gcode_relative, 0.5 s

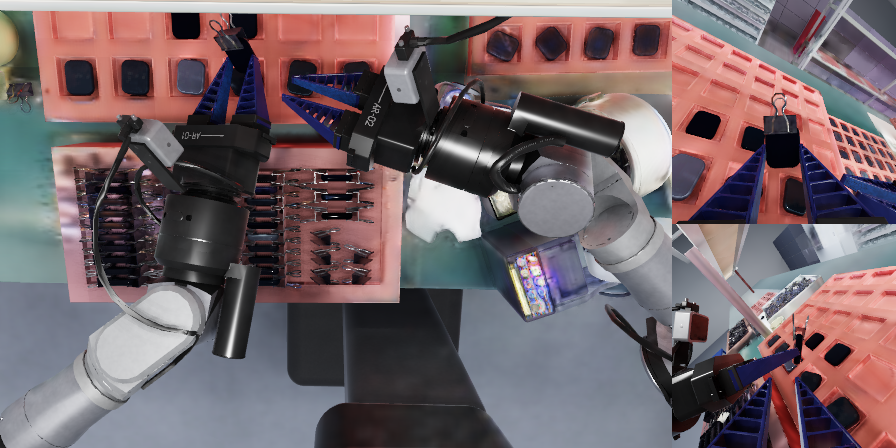R 386 138 219, 31 93 -17, 74 -35 -57, 25. L 412 201 197, 95 -15 -29, 2 -86 52, 34. Camera 368 92 788, -22 0 -97, 1 -100 0

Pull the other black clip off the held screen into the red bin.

T1 G91 G1 X35.6 Y29.6 Z2.1 A3.6 B3.7 C-3.9 S25.9
T2 G91 G1 X0.0 Y0.0 Z0.0 A0.0 B0.0 C0.0 S19.9
